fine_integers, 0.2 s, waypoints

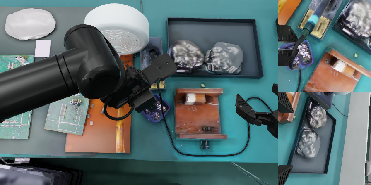R 476 -333 120, 77 23 -60, 28 -96 -1, 108. L 451 -38 68, 13 -22 -97, -86 -51 0, 14. Camera 273 -3 753, 28 0 -96, 1 -100 1
47583,-33304,12031,-26641,-3785,-13337,10780,45112,-3760,6758,26027,-14765,3408,1398

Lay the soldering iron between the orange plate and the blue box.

47583,-33304,12031,-26640,-3785,-13337,10780,44601,-2766,7758,26034,-14746,3400,1400
